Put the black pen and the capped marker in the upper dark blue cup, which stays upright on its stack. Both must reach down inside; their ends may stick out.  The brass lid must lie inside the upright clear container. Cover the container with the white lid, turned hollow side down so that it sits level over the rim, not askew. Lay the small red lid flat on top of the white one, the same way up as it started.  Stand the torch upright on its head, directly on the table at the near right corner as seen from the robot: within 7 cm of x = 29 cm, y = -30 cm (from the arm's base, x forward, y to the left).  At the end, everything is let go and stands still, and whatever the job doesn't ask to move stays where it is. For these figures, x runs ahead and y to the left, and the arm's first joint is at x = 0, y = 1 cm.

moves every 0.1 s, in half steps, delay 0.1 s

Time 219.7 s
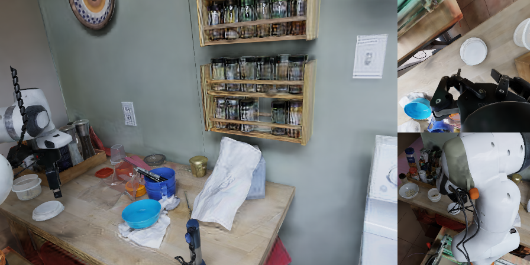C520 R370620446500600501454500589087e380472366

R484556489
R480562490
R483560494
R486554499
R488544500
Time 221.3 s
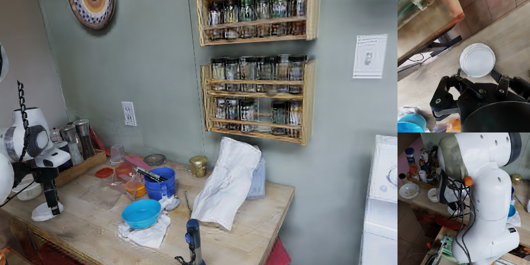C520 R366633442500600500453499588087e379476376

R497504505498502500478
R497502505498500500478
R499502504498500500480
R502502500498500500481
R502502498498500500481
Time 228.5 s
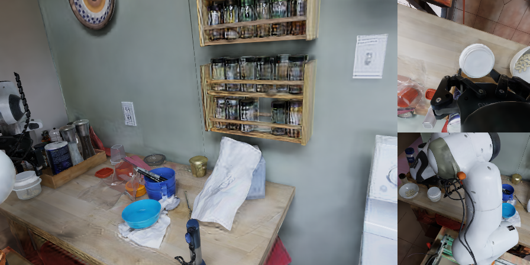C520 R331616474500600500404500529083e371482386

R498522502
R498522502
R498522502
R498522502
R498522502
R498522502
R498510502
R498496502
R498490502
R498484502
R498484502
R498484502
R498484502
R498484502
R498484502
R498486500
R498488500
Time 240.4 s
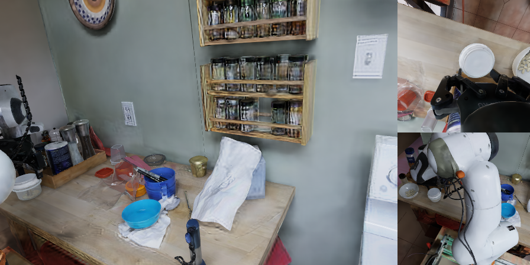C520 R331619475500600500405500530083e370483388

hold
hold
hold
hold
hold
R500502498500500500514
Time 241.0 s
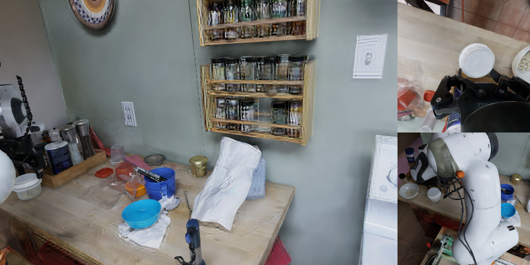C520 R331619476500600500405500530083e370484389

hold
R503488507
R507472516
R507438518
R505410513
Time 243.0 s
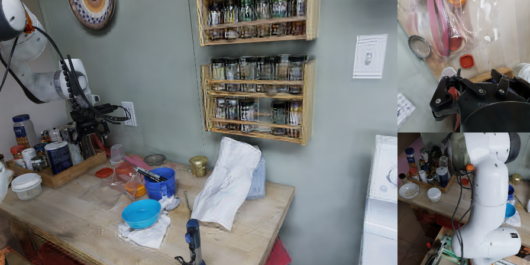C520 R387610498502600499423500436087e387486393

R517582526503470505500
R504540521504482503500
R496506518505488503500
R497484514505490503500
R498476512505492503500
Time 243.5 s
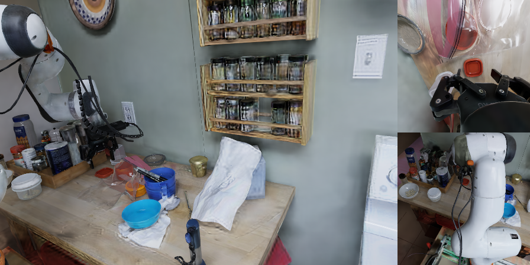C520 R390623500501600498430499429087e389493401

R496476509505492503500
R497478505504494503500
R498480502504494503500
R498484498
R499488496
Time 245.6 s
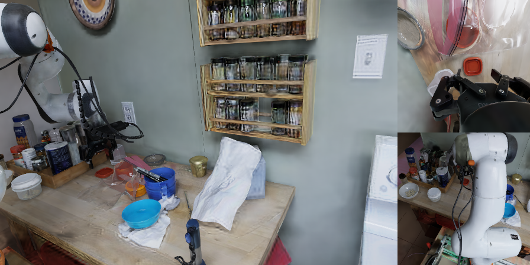C520 R389626499499600500433500426087e390493401

R500556510
R504540511
R505528513
R505518513
R505514513
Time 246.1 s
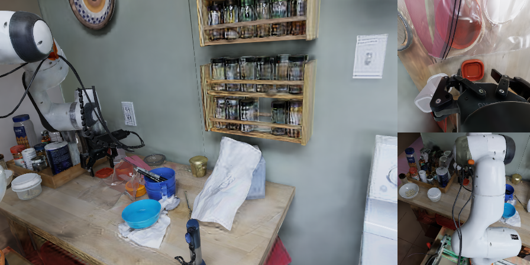C520 R388632499498600500433499426087e390496404

R507512514
R507512514
R507512514
R507512514
R506510511499498496464
R504506509499498496464
R503502505498498498467
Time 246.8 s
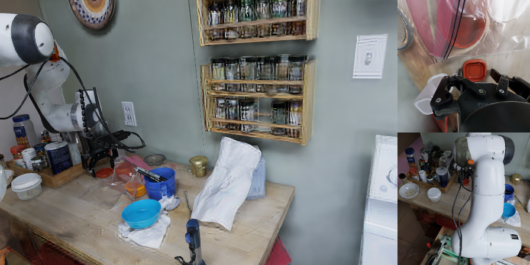C520 R389633500499600500434500425075e390497405

R502498502498500498476
R501498496498502500481
R501498494498502500481
R499498494498502500481
R499498494
R499498494
R499498494
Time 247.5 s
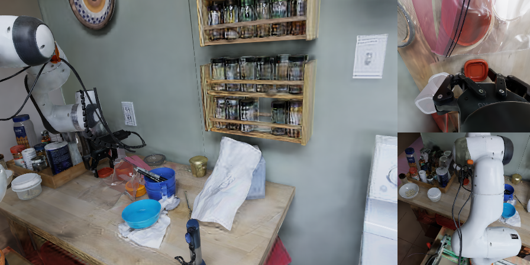C520 R389633501500600500434500425070e390498406

R499498494
R499498496
R499498496
R499498496
R499498496
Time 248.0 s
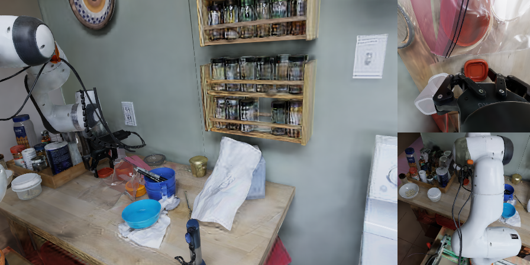C520 R389633501500600500433500425070e390498405

R495470493
R490442490
R471414470
R454394448
R430394412
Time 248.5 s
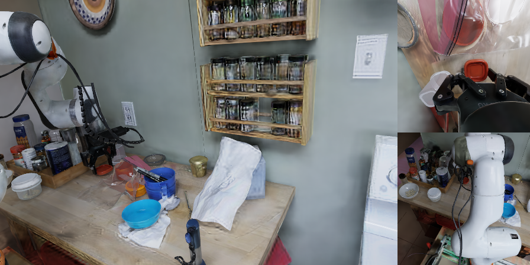C520 R387626500501600499434500425070e388493401

R414402382
R401414367
R392424361
R379438375
R365448391503502505490
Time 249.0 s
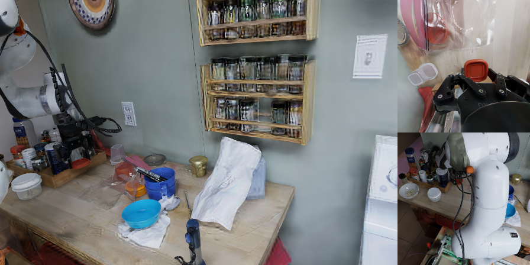C520 R369611481502600499434500425070e382481386

R353464419503502505490
R345476442503502505490
R344488462503504507490
R348496475501504506490
R378500487501502504490
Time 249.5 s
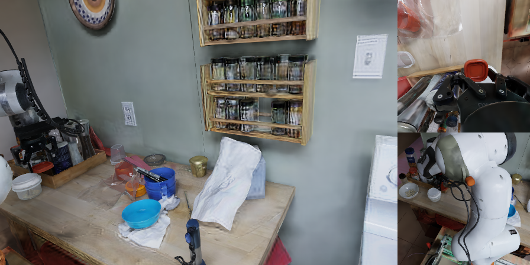C520 R341607469502600500434501425070e376476377

R404502499
R443514511
R472524517
R488532520
R492536521
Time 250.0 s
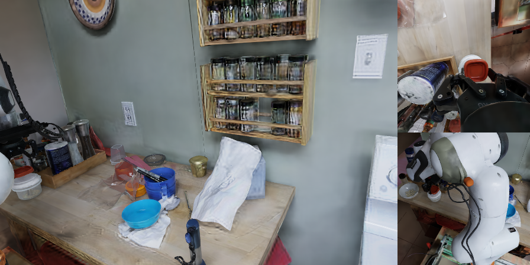C520 R330609466502600499434500425070e373477379

R491530523
R489524524505500505490
R489518524505500505490
R489512524507500506490
R489508524507500506490
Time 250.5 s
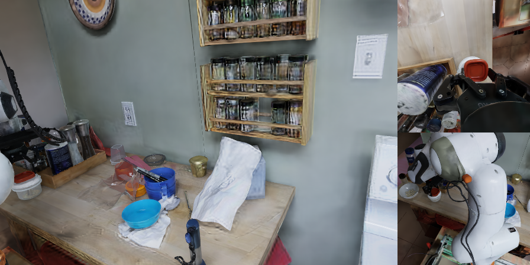C520 R330614466502600497434500425070e373479382

R489504524507500506490
R491504523505500505490
R491502523505500505490
R491502523505500505490
R492502521505500505490
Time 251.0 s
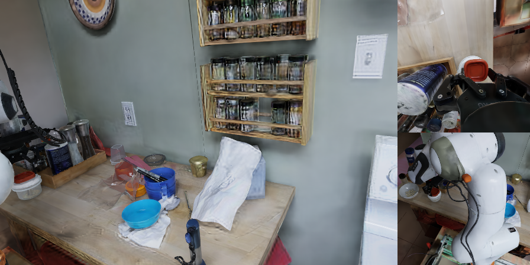C520 R329614467502600499434500425070e373479382

R495504513
R496502507
hold
hold
hold
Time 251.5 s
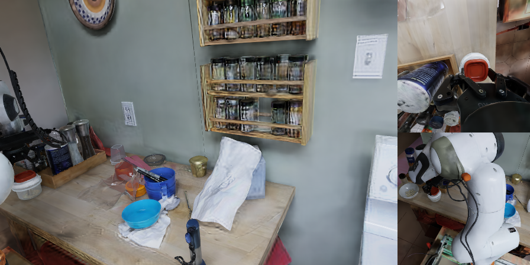C520 R329614469500600500433500426070e373480383

hold
hold
R501498496500500500514
R501498496500500500513
R501498496500500500513
R501500496500500500507
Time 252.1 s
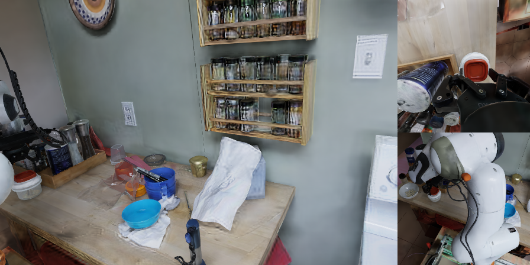C520 R329614469500600500433500425083e373480383

R498474498
R498448500
R485416513
R471392521
R465394523
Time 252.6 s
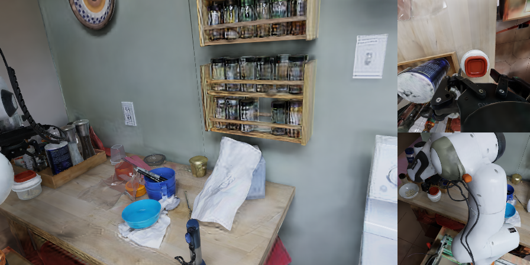C520 R327607472500600502434502425083e373479381

R463408521
R473444511494500501500
R484474501492500500500
R491492492492502500500
R494500489492502500500
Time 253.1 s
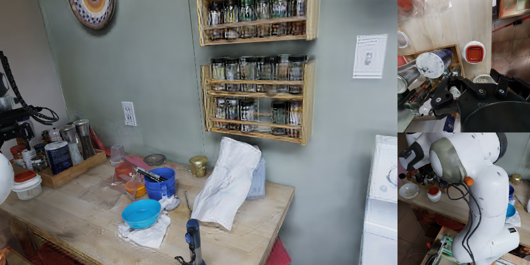C520 R323595476500600503434503425083e372477379

R494502489494500501500
R492502490494500501500
R493500493
R495500497
hold
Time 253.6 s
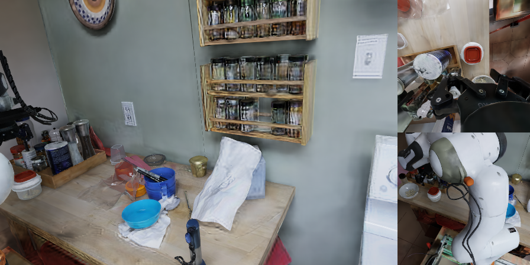C520 R322595475500600501434501425083e372477379

hold
R504502503
hold
hold
hold
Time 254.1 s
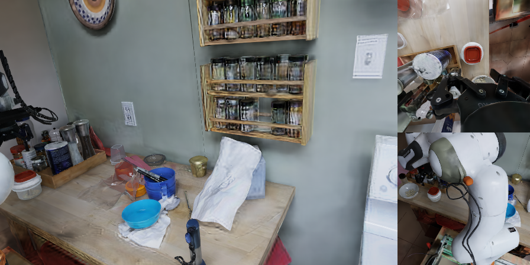C520 R322596475500600500434500425083e372478379

hold
hold
hold
hold
hold
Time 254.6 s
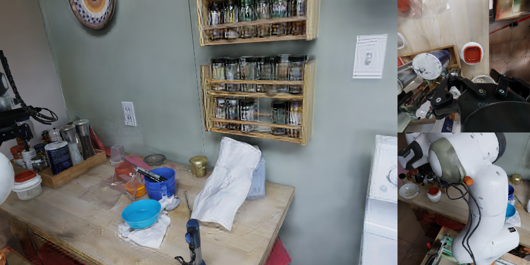C520 R322596475500600500434500425083e372478379

hold
hold
hold
hold
hold
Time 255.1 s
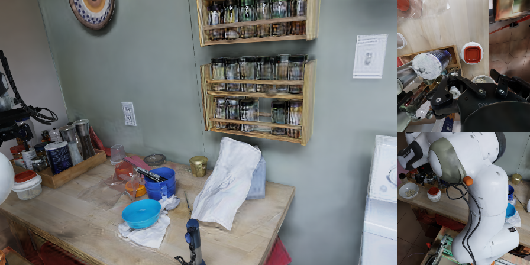C520 R322596475500600500434500425083e372478379

done
